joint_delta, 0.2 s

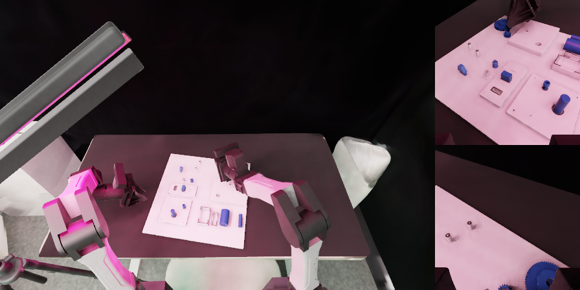R joints 25 111 66 11 0 0, 461 -33 56, 75 35 -56, 42 -91 0, 32. L joints 28 111 76 -65 61 101, 347 286 76, 33 -82 -48, -93 -37 0, 28. Camera -89 2 882, 65 -1 -76, -3 -100 -1

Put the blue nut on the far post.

R500518495547496498501 L500500500500500500501
